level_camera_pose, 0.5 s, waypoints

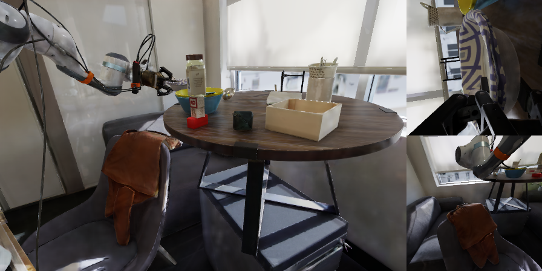R -127 114 933, 93 26 -27, -24 97 9, 35. Camera 186, -2 36 93, 100 5 0
R468528483593526473476597509035

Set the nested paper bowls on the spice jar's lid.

R474497435595526483474597504035
